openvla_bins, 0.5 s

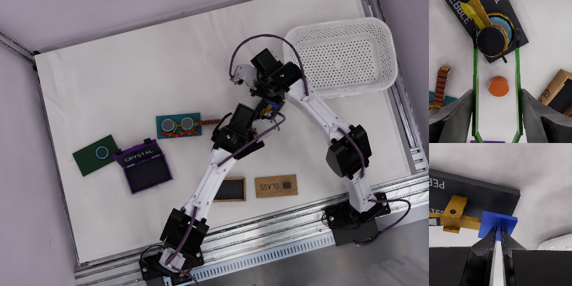R 182 -147 1278, -16 4 99, 34 -93 9, 0. L 69 -4 1236, 30 -5 95, 44 90 -9, 52. Camera 1322, 0 -9 -100

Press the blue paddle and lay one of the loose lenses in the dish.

127 128 118 128 128 128 0 128 128 128 128 128 128 145
